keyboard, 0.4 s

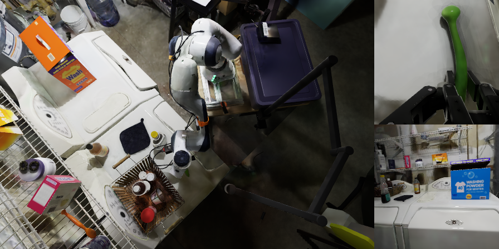R -19 1185 79, 0 100 3, 95 -1 31, 18. Camera 1192, 0 97 25, 100 0 0

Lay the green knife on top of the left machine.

> x14
